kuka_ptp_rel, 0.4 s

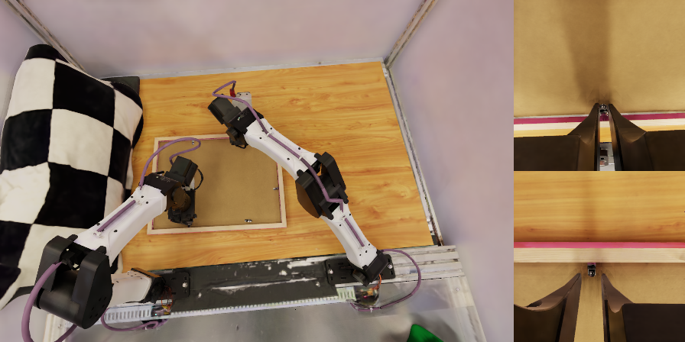R joints 39 144 128 -52 19 37, 450 15 34, 48 -3 -88, -3 -100 1, 18. L joints -25 91 49 -49 0 -22, 188 204 24, -1 1 -100, -4 -100 -1, 7. Camera 59 -8 844, 32 -2 -95, -8 -100 -1

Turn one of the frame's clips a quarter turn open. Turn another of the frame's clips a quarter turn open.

R: PTP_REL {A1 0.18, A2 -0.05, A3 -0.08, A4 0.15, A5 0.04, A6 0.07}
R: GRIP(17.2)
L: PTP_REL {A1 -0.03, A2 0.13, A3 0.11, A4 -0.09, A5 -0.05, A6 -0.09}
L: GRIP(0.0)
